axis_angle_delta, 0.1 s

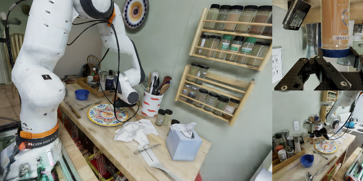R 514 218 132, 37 89 -27, -93 38 -1, 50. Camera -77 -514 521, 69 62 -37, 71 -68 18

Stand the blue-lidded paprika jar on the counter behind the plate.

position: 1.8 0.8 -1.3; rotation: 0.34 0.08 -0.94 1.3; gripper: 1.0
